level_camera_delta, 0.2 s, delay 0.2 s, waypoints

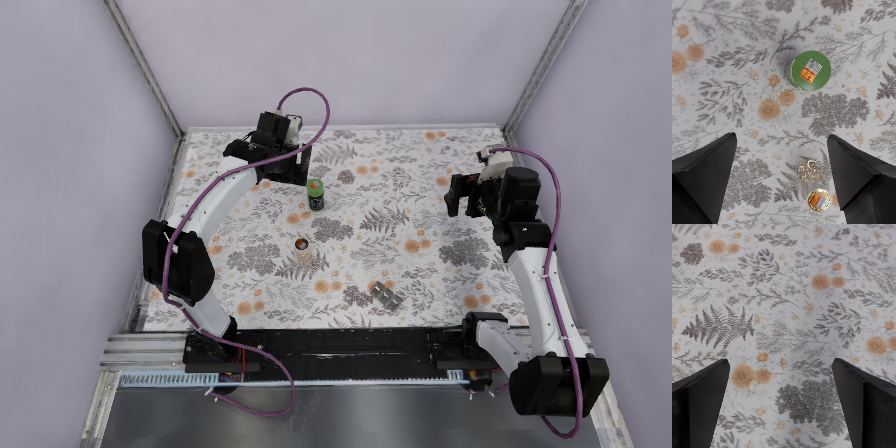R 301 724 506, -20 46 87, 98 4 20, 87. L -124 758 590, 21 77 60, 96 -5 -26, 76. Camera 966, -1 86 51, 100 1 0

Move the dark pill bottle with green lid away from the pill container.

R500500500 L533531527468494514496
